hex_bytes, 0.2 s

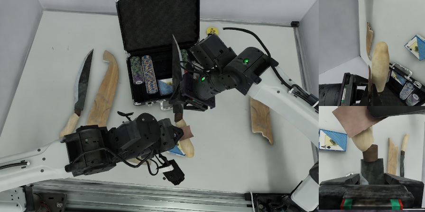R 57 627 270, -57 82 -5, -82 -56 13, 41. L 50 596 173, 73 60 34, -62 78 -6, 4. Camera 851, 0 92 38, 100 0 0

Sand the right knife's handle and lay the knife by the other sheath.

80F7F780C8118117FEB748DD81C7F27EA95A800FFF
